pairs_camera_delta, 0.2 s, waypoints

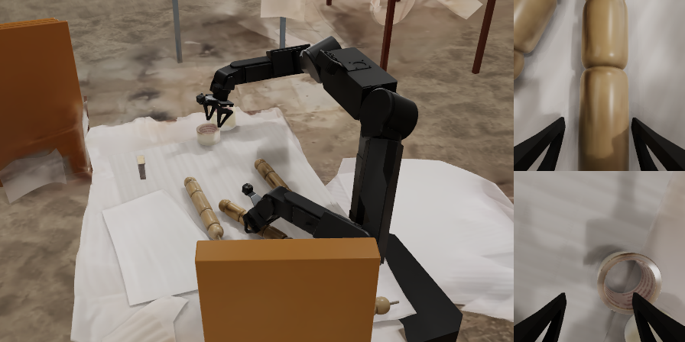R -162 -191 2284, -25 89 37, -65 -44 62, 67. L -5 169 1893, -37 52 77, 69 -41 60, 69. Camera 1239, 0 -83 -56

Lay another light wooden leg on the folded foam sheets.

R: position x=+0 y=+0 z=+0 rotation rx=+0.0 ry=+0.0 rz=+0.1 grip=+1 | L: position x=+1 y=+0 z=+0 rotation rx=+0.3 ry=+0.4 rz=-0.3 grip=+1
